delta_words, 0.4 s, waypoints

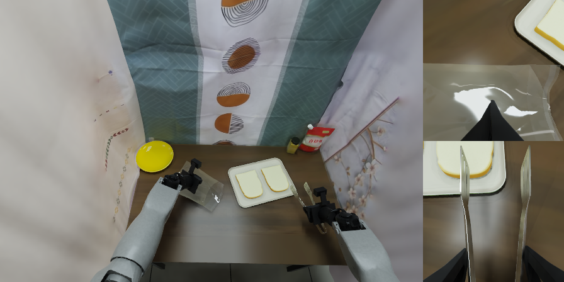R 439 905 304, -13 82 56, 97 0 23, 55. L -52 908 437, 50 73 46, 78 -15 -61, 0. Base. Camera 1003, 0 81 59, 100 -1 0

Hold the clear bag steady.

R left 43 up 1 near 23 tipnear 3 tipright 1 L right 0 B500500500
